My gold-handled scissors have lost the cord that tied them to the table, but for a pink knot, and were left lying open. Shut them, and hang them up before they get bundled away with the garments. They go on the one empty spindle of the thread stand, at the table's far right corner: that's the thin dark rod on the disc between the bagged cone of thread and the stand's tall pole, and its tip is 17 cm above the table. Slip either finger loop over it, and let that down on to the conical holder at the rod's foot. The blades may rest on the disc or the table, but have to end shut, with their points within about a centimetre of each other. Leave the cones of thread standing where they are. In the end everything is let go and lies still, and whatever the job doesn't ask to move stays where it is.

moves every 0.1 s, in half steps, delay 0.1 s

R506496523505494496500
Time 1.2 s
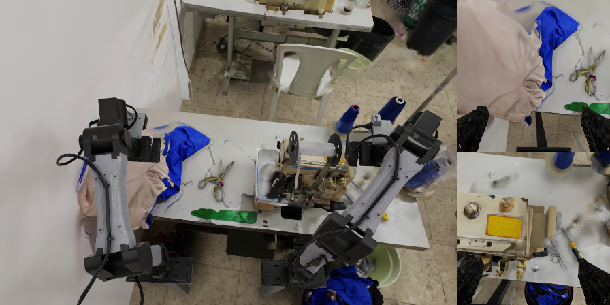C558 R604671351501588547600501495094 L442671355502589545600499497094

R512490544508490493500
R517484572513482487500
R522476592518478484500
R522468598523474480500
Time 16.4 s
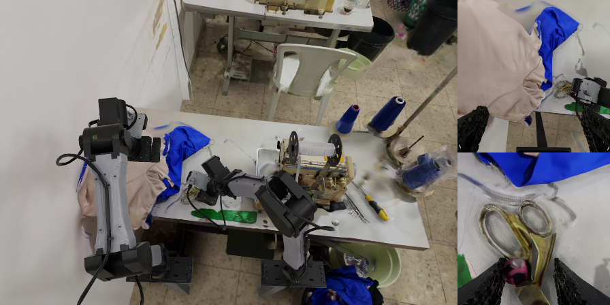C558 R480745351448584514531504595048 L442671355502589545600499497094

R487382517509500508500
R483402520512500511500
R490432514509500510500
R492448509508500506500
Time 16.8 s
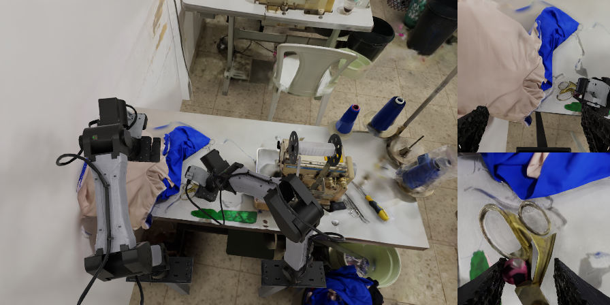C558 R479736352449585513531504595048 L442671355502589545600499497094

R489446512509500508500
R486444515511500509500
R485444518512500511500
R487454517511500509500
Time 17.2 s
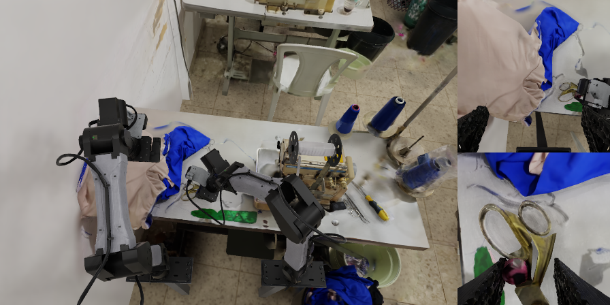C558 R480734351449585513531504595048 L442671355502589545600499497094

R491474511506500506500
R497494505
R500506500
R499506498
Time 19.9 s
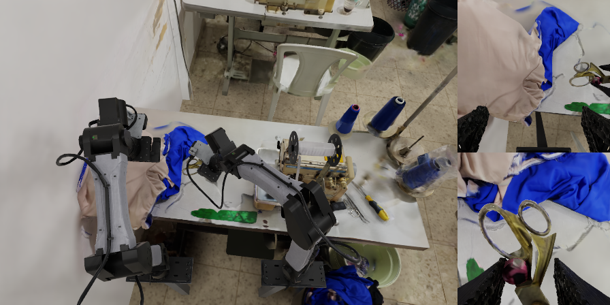C558 R484712365452582531549495587048 L442671355502589545600499497094

R565406538508532493500
R564402540510532492500
R565400538511532494500
R568404539511532494500
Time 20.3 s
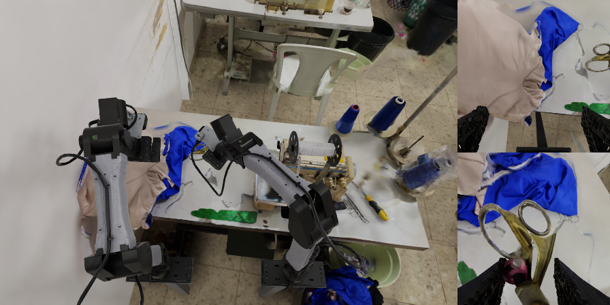C558 R491701372458582539559492580048 L442671355502589545600499497094

R569410536510532492500
R571412536510532492500
R569418536510530492500
R571426538508530493500
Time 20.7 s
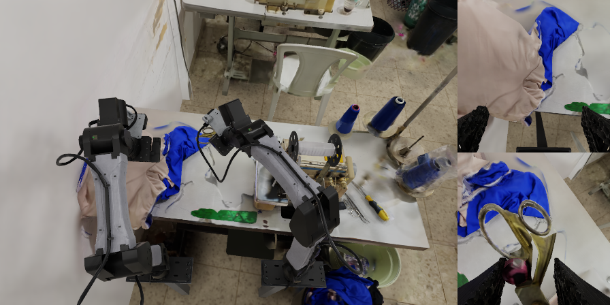C558 R497690379463579548568488573048 L442671355502589545600499497094

R573434537506532492500
R574442539504532492500
R575450536503532491500
R579452535503532491500
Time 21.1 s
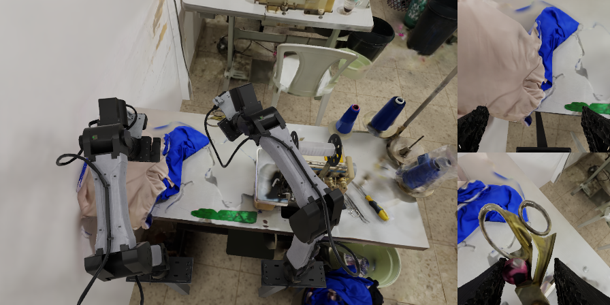C558 R506676386470576558577484562048 L442671355502589545600499497094

R584454531504534492500
R586452531504534492500
R589454528504534494500
R591456527504534494500
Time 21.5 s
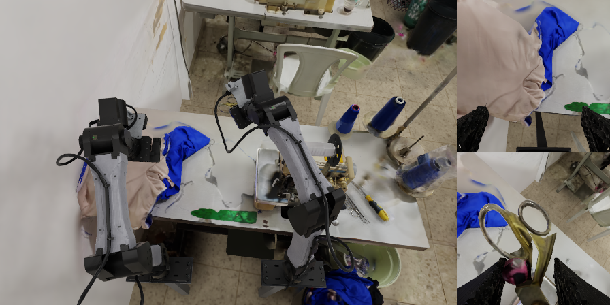C558 R516667393478574564584481550048 L442671355502589545600499497094

R595462521504534494500
R597466519504534494500
R598470516505534496500
R599470514503534497500
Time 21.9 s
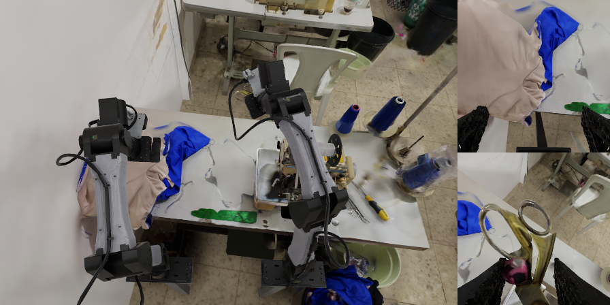C558 R529661397487571569590480538048 L442671355502589545600499497094

R601472513503534497500
R602474511503534497500
R604480504504532499500
R603484500504532499500
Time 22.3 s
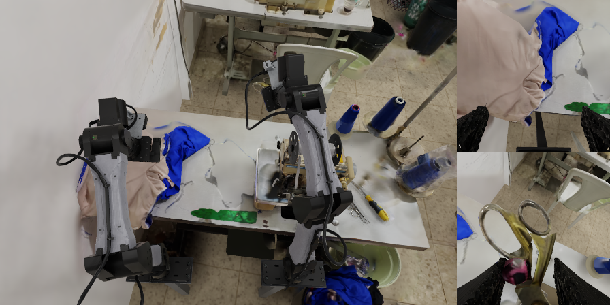C558 R541657399495569572595480526048 L442671355502589545600499497094

R604484497504532499500
R601482494504532501500
R600480490506532500500
R599478486506530500500
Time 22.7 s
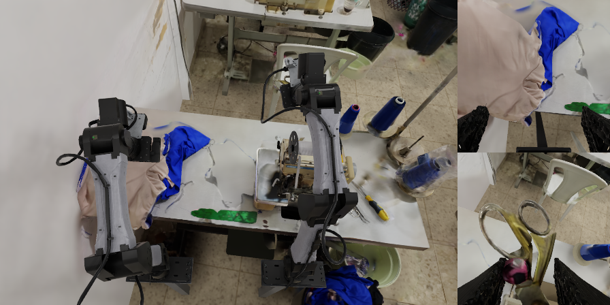C558 R558657401505569572598482511048 L442671355502589545600499497094

R600480484506530500500
R599480480508530499500
R596482479509530501500
R594482478509530501500
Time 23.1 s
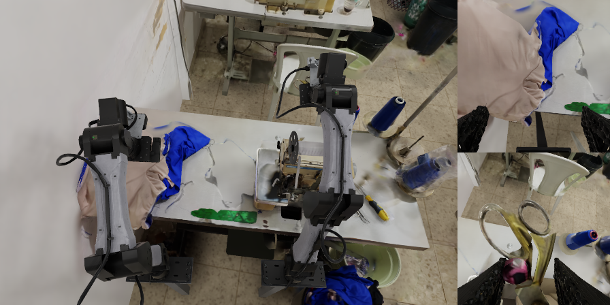C558 R573658400514570570598483497048 L442671355502589545600499497094

R593472476513530502500
R593468476515528501500
R591472476515528501500
R588470473515528499500
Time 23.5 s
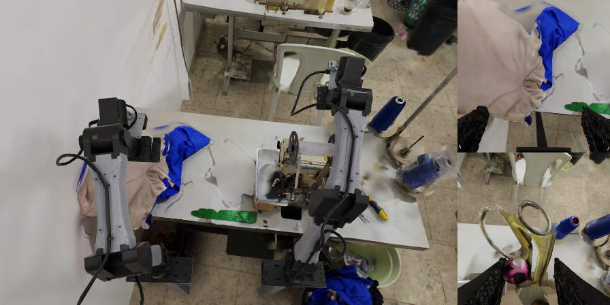C558 R589660398523571566597484483048 L442671355502589545600499497094

R586472474516528499500
R586474474516528499500
R586478474515528499500
R585474472516528499500
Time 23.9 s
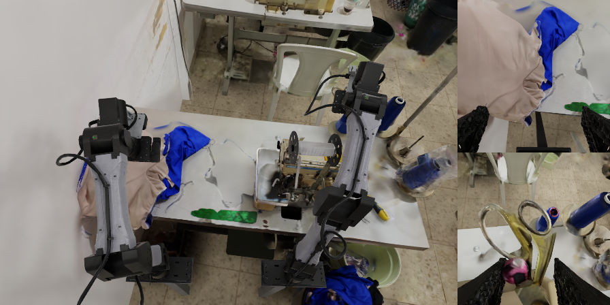C558 R601663395529571564595486472048 L442671355502589545600499497094

R584478474516528499500
R584490474515528499500
R584492474515528499500
R585494476515528499500
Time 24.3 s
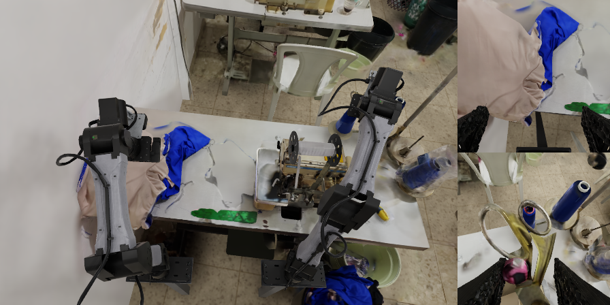C558 R615665392537571561590488459048 L442671355502589545600499497094

R585498478514528498500
R586504480512530498500
R587514482512530498500
R589522483510530499500
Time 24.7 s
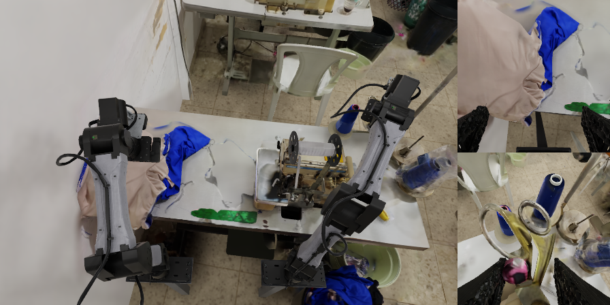C558 R629667387544569557583492445048 L442671355502589545600499497094

R592534485508530499500
R592540485508530497500
R592542485508532497500
R592542485509532495500
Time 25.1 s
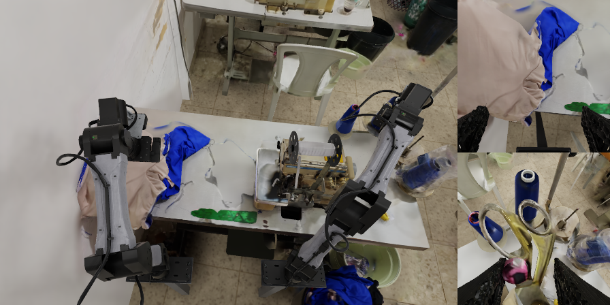C558 R641673384550569553576495435048 L442671355502589545600499497094

R595540488508534493500
R596542485508536493500
R596546490508538493500
R594548492508538493500
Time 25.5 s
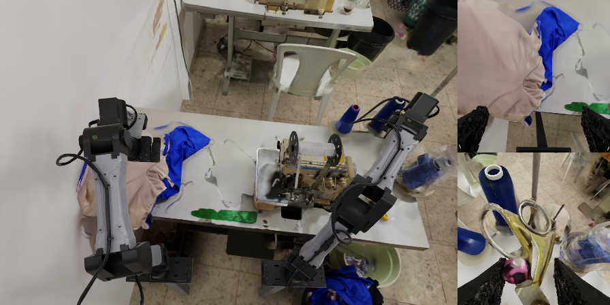C558 R652681382555568548567498426048 L442671355502589545600499497094

R590548498508536491500
R581542503508534491500
R568530503507530489500
R558516504507526489500
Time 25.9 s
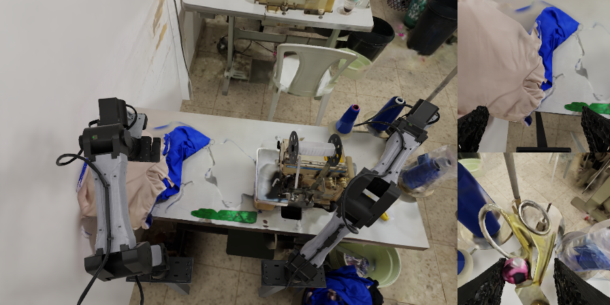C558 R662691383560568542558500418048 L442671355502589545600499497094

R552500504508524487500
R550492505508522487500
R546484504508520487500
R540478501506518487500
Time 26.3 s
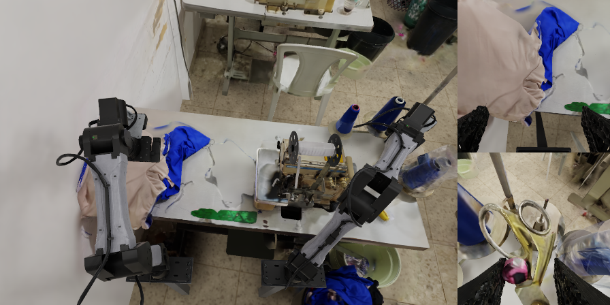C558 R666697384562568539553500415048 L442671355502589545600499497094

R536478501506518487500
R537480503506516487500
R535486503504516488500
R535488505504516488500
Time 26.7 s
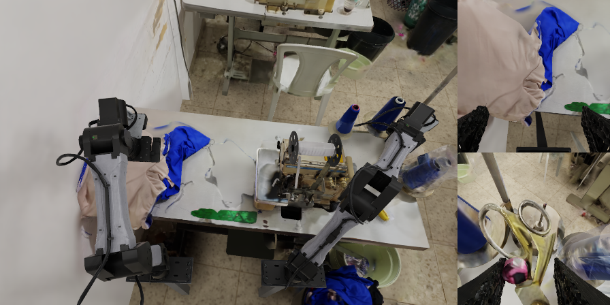C558 R668697385564567538550501413048 L442671355502589545600499497094

R532486502503516489500
R527480499504514488500
R524474496504512488500
R524472496504512488500
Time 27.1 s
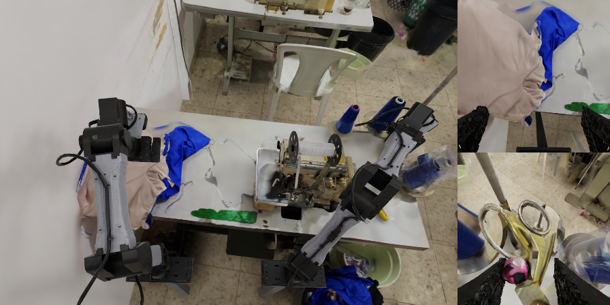C558 R670699386565567536548501412048 L442671355502589545600499497094

R522474495503510489500
R522474495503510489500
R518478498503510491500
R514484498502506493500
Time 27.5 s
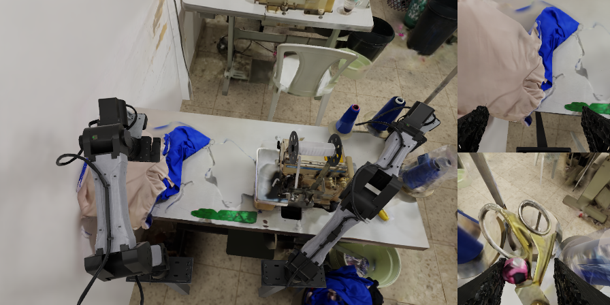C558 R671697386567565535546501411048 L442671355502589545600499497094

R508494499
R504502499
R500506500
R498504501
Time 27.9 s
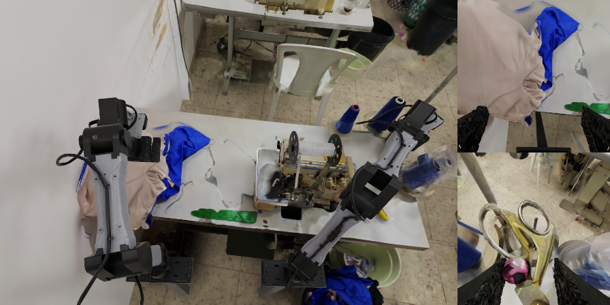C558 R673695386570563534544500410048 L442671355502589545600499497094

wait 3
R503504501
R507510502
R509514503
R512516504
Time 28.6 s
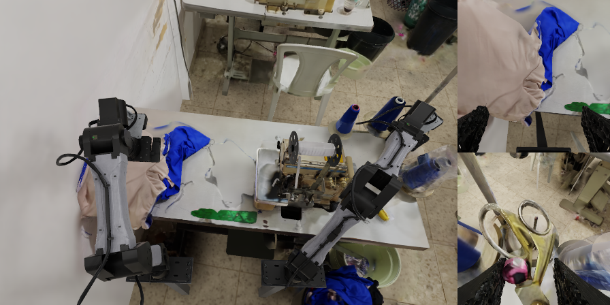C558 R673697386570563534544500410048 L442671355502589545600499497094

R515514506
R514508504
R514506504
R514506504
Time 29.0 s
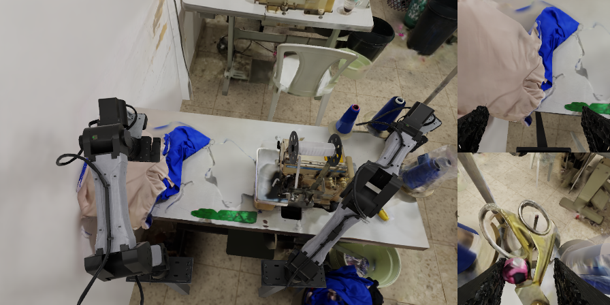C558 R675700387569564533543500410048 L442671355502589545600499497094

R515508506
R515512506
R515514506
R515514506
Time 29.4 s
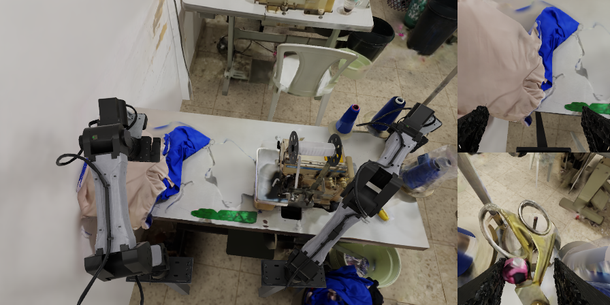C558 R676701387570564533543500410048 L442671355502589545600499497094

R513508506
R510508505
R508508506
R510512505
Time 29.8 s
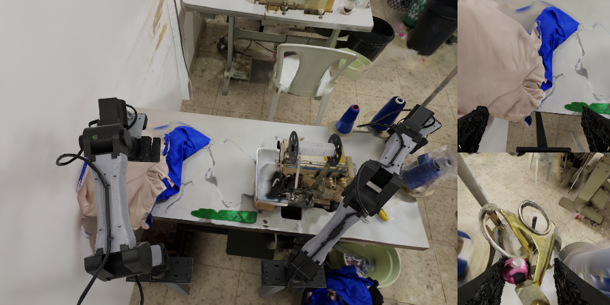C558 R678703388570564533542500409048 L442671355502589545600499497094

R510518505
R510522505
R508524504
R506524504
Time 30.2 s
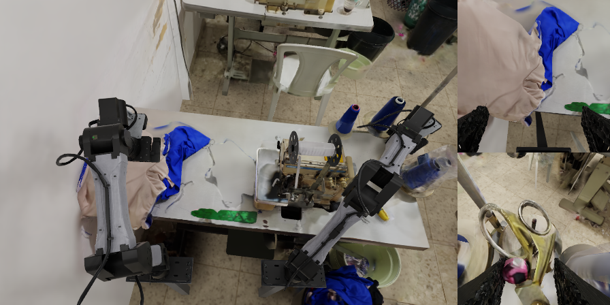C558 R679705388571563533542500409048 L442671355502589545600499497094

R504524505
R504528505
R501534504
R501540502
